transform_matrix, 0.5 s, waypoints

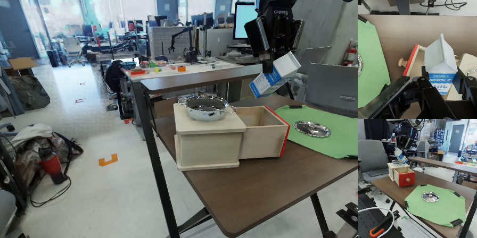R 562 131 221, -28 1 -96, -9 99 4, 37. Camera 270 452 300, 84 -30 -46, -35 -94 -2
matrix: -0.956 -0.093 -0.278 0.562 -0.100 0.995 0.011 0.131 0.275 0.038 -0.961 0.221; gripper: 0.037

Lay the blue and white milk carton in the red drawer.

matrix: -0.894 -0.418 -0.161 0.574 -0.412 0.909 -0.070 0.129 0.175 0.004 -0.985 0.197; gripper: 0.000
